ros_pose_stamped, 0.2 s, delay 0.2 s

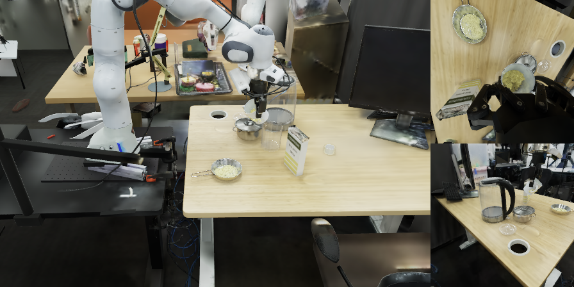R 553 2 181, 0 14 -99, -22 96 14, 72. Camera 371 -1252 899, 1 82 -57, 100 -2 0
pose: {position: {x: 0.5529, y: 0.0020, z: 0.1811}, orientation: {x: -0.112, y: 0.991, z: 0.072, w: 0.009}}
gripper: {position: 0.0722}

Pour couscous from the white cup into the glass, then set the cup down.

pose: {position: {x: 0.6236, y: 0.0172, z: 0.1938}, orientation: {x: -0.087, y: 0.985, z: 0.120, w: 0.093}}
gripper: {position: 0.0322}
